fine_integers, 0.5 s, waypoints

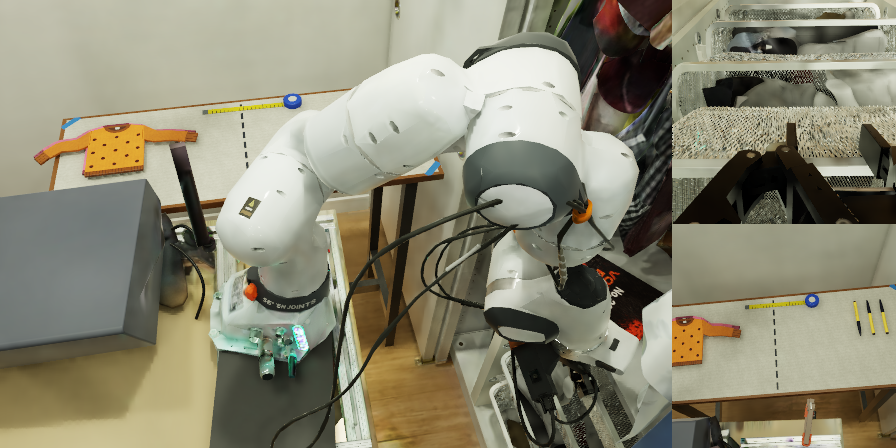R -81 -502 -80, 4 -28 -96, 99 11 1, 50. Camera -564 -47 932, 65 -2 -76, -3 -100 0
-8054,-50242,-8006,19359,21693,-2707,5044

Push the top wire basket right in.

-8425,-52905,-7253,19342,21541,-3054,5038
